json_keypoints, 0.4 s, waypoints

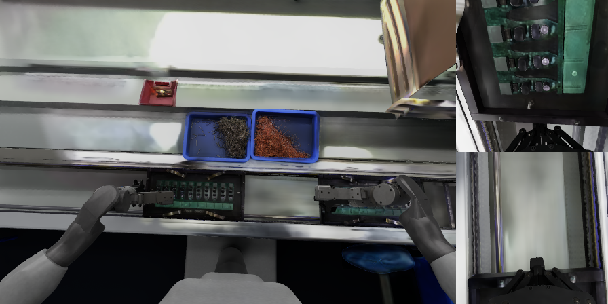R 288 -285 3, 0 50 -87, 100 2 1, 0. L 284 324 -4, 17 2 -99, -99 -1 -17, 0. Camera 217 8 917, 24 2 -97, 5 -100 -1
{"right": {"points": [288.1, -344.7, 106.9, 278.2, -285.0, 2.9, 298.2, -284.6, 3.1]}, "left": {"points": [263.7, 321.0, 114.7, 274.0, 323.4, -5.3, 293.7, 323.6, -1.9]}}

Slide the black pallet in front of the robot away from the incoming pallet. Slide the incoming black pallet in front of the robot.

{"right": {"points": [287.8, -413.6, 105.7, 277.7, -355.6, 0.6, 297.7, -355.5, 0.6]}, "left": {"points": [267.6, 260.1, 116.7, 275.6, 260.5, -3.5, 295.4, 260.6, -0.5]}}
